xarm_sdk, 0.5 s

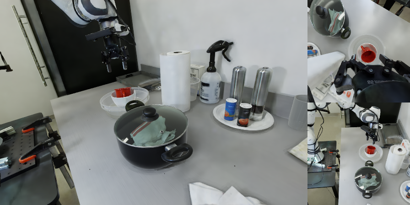R 552 30 219, -12 -23 -97, -51 85 -14, 89. Camera 256 -669 390, 52 74 -44, 79 -61 -9
arm.set_servo_cartesian([552.3, 29.8, 218.7, -171.9, -12.6, -150.9])
arm.set_gripper_position(846)

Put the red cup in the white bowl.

arm.set_servo_cartesian([547.8, 31.0, 220.8, -171.8, -12.5, -151.0])
arm.set_gripper_position(850)
